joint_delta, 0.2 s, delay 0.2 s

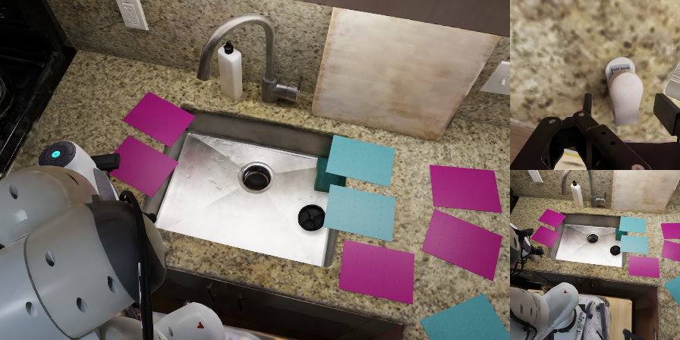R joints 44 -3 -8 -157 -3 155 -156, 325 235 25, 2 0 -100, 26 -97 0, 60. Camera -3 -165 1023, 46 5 -89, 12 -99 0

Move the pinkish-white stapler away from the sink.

R500501497507511485476499
